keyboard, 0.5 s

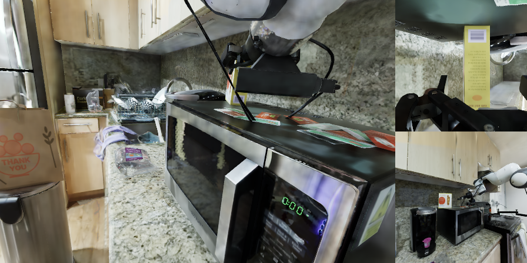R 125 -19 488, 3 36 93, -100 -1 3, 88. Camera 366, 2 28 96, 100 -7 0

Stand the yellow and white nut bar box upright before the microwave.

> f4 w38
